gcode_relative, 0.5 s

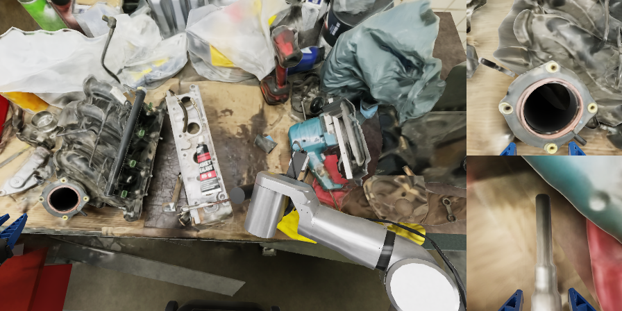R 475 -219 18, 34 -45 -83, -38 -87 31, 28. L 326 391 264, 71 5 -70, 7 -100 0, 30. Camera 291 -34 756, 35 2 -94, 5 -100 0

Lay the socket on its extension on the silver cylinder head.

T1 G91 G1 X-0.2 Y0.0 Z-0.5 A0.0 B-0.2 C0.1 S0.0
T2 G91 G1 X0.0 Y0.0 Z0.0 A0.0 B0.0 C0.0 S30.1
